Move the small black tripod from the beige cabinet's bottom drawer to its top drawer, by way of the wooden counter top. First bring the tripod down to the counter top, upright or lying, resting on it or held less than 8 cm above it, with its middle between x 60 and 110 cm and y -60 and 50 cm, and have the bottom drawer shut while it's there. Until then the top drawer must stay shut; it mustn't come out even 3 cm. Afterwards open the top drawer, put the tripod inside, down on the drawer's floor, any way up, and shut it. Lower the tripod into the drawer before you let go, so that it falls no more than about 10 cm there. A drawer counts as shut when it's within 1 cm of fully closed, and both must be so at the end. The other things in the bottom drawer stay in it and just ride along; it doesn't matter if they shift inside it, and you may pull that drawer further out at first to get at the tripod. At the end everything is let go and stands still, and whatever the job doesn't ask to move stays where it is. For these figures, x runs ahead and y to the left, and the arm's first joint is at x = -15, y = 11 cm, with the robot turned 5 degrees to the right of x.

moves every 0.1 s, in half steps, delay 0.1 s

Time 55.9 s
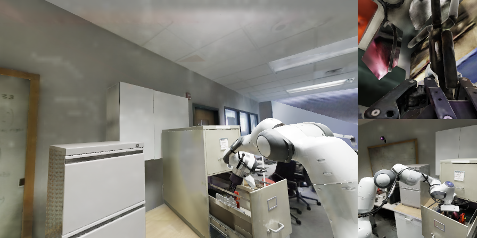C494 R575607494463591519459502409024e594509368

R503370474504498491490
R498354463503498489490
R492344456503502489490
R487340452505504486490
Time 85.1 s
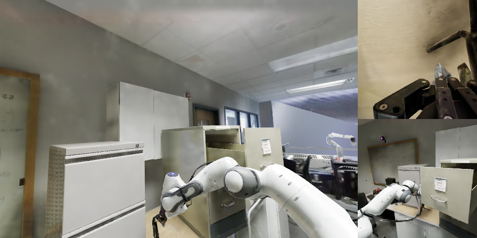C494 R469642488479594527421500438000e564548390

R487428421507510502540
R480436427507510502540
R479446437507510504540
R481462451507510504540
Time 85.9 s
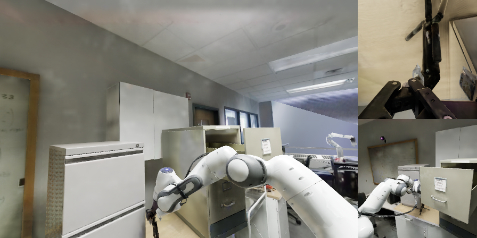C494 R459629475475591534419499442061e563536382

R514494492
R514494490
R511494487
R509494487
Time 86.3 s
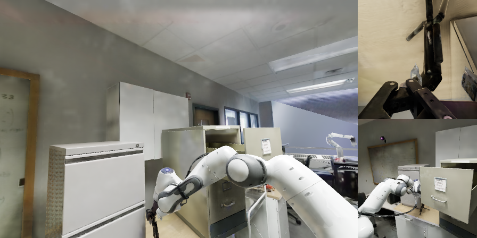C494 R460629476475591534418499443061e563535382

R508494490
R505496495
hold
hold
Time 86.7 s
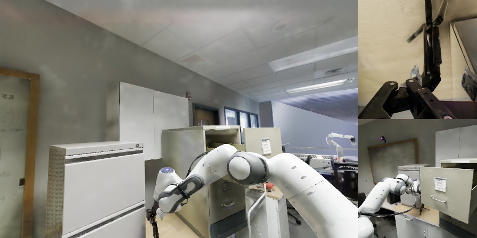C494 R461628474476591535417500444061e563534381

R499504502
R497504503
R497502503
R497502503
R497502503
R497502503
R497502503
R497502503
R497502503
R497502503
R497502503
R497502503
R497502503
R497502503
R497500503
hold
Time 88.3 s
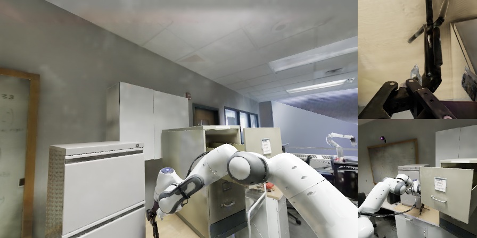C494 R461629474476591535417500444061e563534381

hold
hold
hold
hold
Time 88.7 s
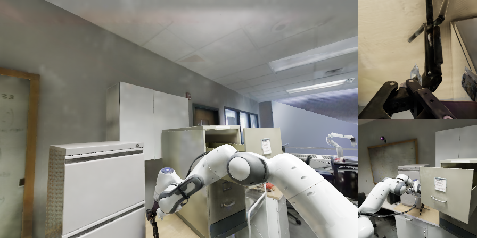C494 R461629475476591535417500444061e563534381

hold
R498520507501494504500
R495542518504490507500
R489564528507490511485
R487578535509490512485
R485572535509494512487
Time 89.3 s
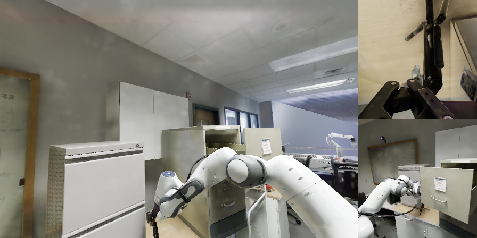C494 R460635477471588536419498441049e563538384

R484558533511496509500
R485538529510498506500
R488522524509500504500
R490508517507500502500
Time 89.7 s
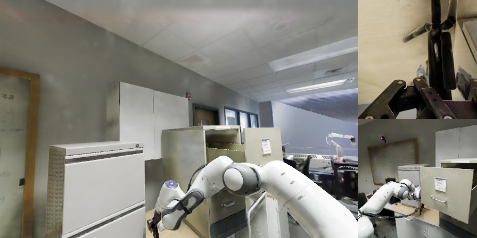C494 R458644480466586539421497439046e561545387

R495500512
R498496509
R502496508
R502496506502502499460
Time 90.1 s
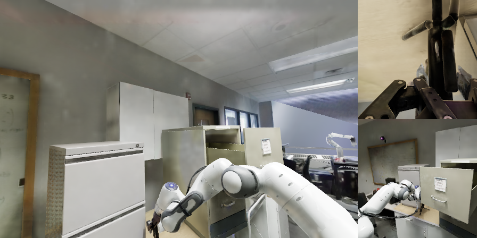C494 R457644481466585540421497439046e560546387

R504498505502502499460
R503498503502502499460
R502498501500502500466
R502500499500502500475
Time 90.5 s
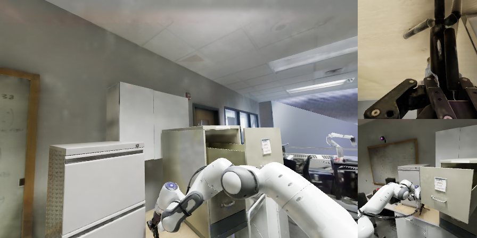C494 R457644482466585541421497439024e560546387

R502500499500502500475
R502500499500502500475
hold
hold
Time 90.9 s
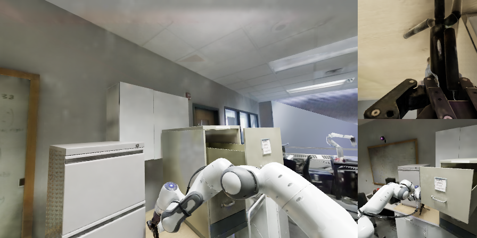C494 R457644482466585541420498439024e560546387

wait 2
R512480499499502498490
R520460499499504496490
R534428495500506492490
R545396492501506489490
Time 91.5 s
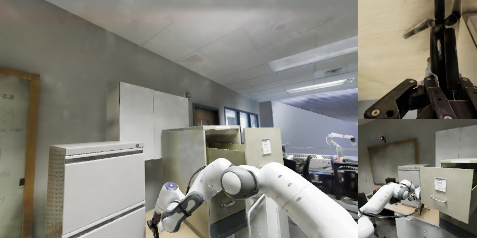C494 R457643482466585542420497440024e560545386

R559362482500508485490
R570342475500510484490
R576332467500510484490
R580330459498510484490
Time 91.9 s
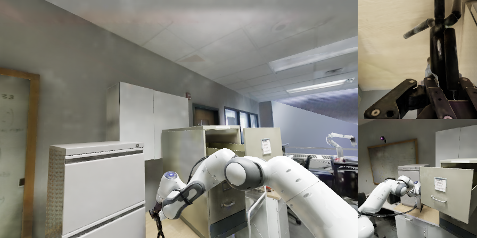C494 R463624484473585545417503444024e564534381

R581334455496508486490
R582340453495508489490
R582344453495506491490
R580346451494504493490
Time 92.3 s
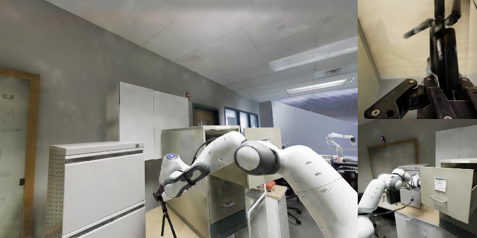C494 R472600482480585548414508450024e570521372

R577348448494502493490
R575348447494500493490
R572348443496498495490
R570348444496498495490
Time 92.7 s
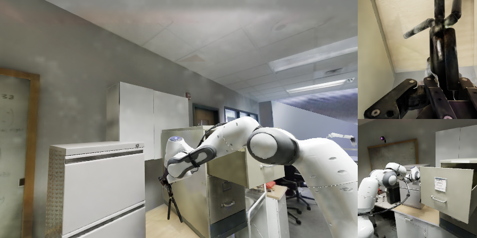C494 R482577479483585550411509455024e577511363

R571350441499498496490
R571352441499498496490
R571354441500498494490
R571356441502498493490
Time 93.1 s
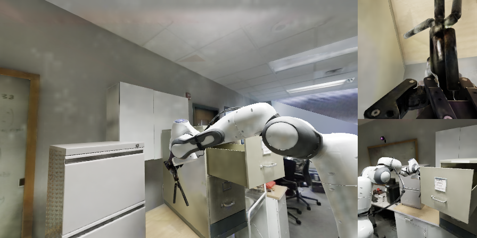C494 R492555475486584552410510458024e583504353

R570356444504498493490
R568354444504500493490
R569354448506500490490
R570352452508500490490
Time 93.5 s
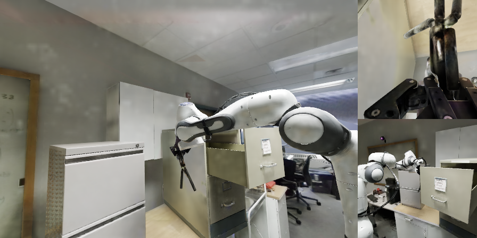C494 R502533469490582556408514463024e589500344

R573354457513502486490
R577354464516504481490
R584356473519506478490
R585356479520506476490
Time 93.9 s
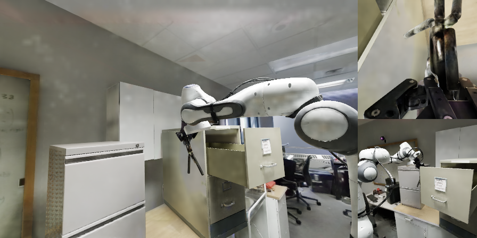C494 R512515465496578562407520468024e592498338

R588360495526508472490
R589364509529508469490
R593376531530510467490
R596388546532510464490
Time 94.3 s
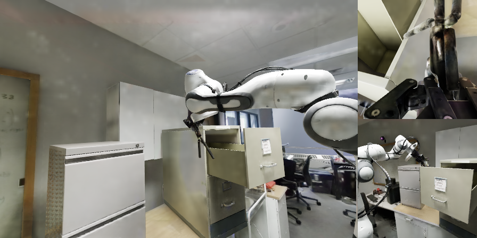C494 R527492465510566574408535481024e594498335

R595412559528512465490
R590434565526512466490
R581464567519510470490
R571486570516508475490
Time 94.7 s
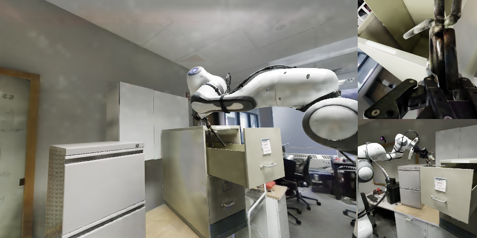C494 R543482474527552581413550497024e595498336

R565520571512506484490
R566548569508504492490
R571578564501504502490
R576594560496502509490
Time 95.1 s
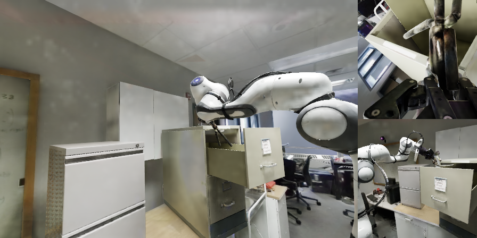C494 R553486483533548581415553503024e595498338

R580604557491502519490
R579608555485500529490
R577604554479500537490
R574596559476500542490
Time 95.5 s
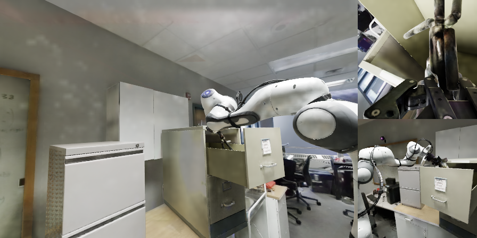C494 R569505495530557576409541505024e598498340

R564582561474500542490
R557568563472498541490
R547550566472496541490
R541534568472496541490
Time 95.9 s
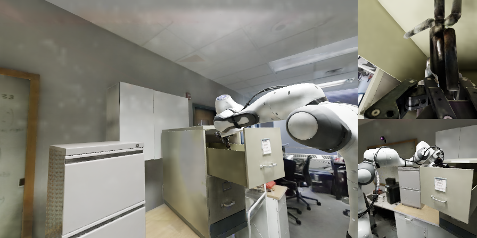C494 R582519502518574565402518506024e599500347

R536530563471494539490
R530530558473492536490
R512530544480490524490
R497530534489488513490
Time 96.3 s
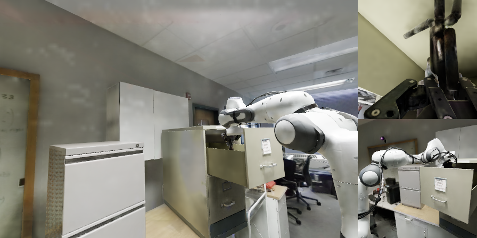C494 R590526509504583555400500508024e599503356

R483524521493488506490
R475518509497488505490
R478506504499488502490
R480502503501488502490
